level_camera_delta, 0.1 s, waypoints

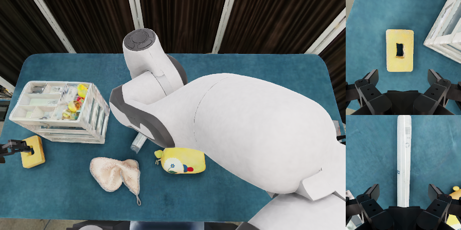R -72 699 313, 0 100 1, 87 0 -48, 83. L -533 723 130, 7 99 11, 91 -10 39, 85. Camera 841, -1 94 35, 100 1 0

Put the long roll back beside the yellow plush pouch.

R500482499499501501502 L500500500500500500501
